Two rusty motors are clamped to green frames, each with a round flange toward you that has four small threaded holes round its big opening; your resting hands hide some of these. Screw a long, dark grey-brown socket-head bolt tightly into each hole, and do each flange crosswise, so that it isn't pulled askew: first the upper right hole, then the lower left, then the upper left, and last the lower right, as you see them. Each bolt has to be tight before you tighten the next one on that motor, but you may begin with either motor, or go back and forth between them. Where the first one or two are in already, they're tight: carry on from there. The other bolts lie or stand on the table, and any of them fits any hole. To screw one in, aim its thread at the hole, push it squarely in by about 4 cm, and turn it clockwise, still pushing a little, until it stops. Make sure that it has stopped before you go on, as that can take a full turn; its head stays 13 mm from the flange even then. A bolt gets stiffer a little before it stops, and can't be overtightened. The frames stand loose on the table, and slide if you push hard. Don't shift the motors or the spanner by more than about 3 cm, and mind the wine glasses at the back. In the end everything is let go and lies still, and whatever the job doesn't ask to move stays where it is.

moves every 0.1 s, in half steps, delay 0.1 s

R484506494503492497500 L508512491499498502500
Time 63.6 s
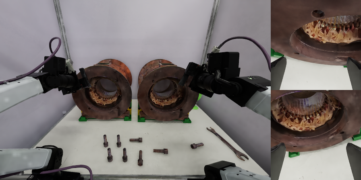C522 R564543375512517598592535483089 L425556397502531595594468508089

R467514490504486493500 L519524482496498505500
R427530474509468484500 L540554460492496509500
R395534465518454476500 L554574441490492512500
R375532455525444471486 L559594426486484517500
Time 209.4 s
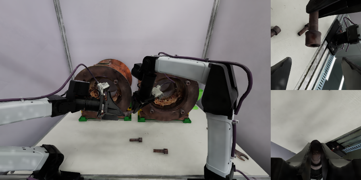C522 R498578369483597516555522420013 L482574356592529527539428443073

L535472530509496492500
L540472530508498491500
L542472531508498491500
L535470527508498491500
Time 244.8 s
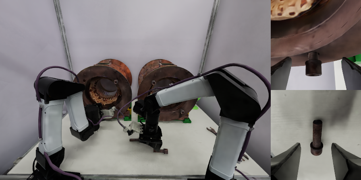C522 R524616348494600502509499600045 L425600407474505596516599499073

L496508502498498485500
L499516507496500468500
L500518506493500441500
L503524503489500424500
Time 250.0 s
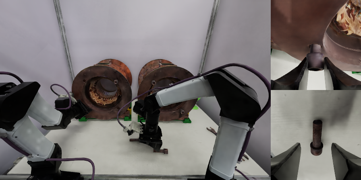C522 R524616348494600502509499600045 L423599407515522596579438502022

L504496495
L501496496
L501496496
L496498499499496520490
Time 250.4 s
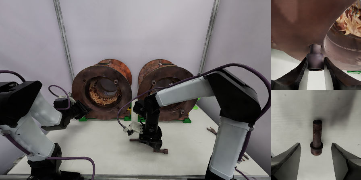C522 R524616348494600502509499600045 L423599407516522596577436502021

L489502501496492541490
L487500499496492565490
L500500500500500500490
L500500500500500500490
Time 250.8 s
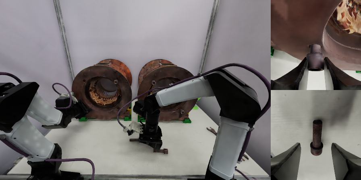C522 R524616348494600502509499600045 L423599407511524596585447503022

L503500500501502490490
L504498498
hold
hold
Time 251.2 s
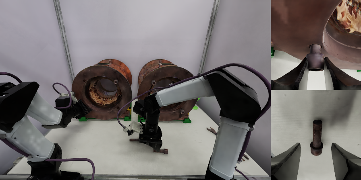C522 R524616348494600502509499600045 L423599407513524596584446502022

R499512502500502503500 L501498498501496517490
R499526502502506504500 L500498500500496537490
R499540502502508504500 L500498500499498552490
R502552501500510503500 L497500500499498560490
R502552501499508502500 L498500499498500548490
R503552503 L498498499498502533490
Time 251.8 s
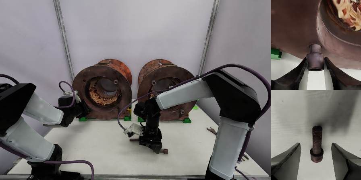C522 R523621348492600503511498599045 L423600407506526596593463504021

R504544498498502499500 L500498500497502519540
R505536497 L500498500498502514540
R503520500 L501498498499502510540
R502510501 L501504496498500506516
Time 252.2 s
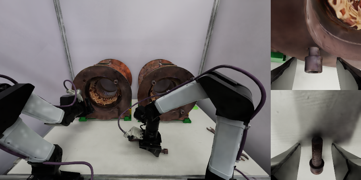C522 R523625348492600504511497599045 L423599407505526596596472503060

R502508501 L501508493497500503512
R502508501 L500508494497500500507
R503510503 L500508494
R503510503 L500508494
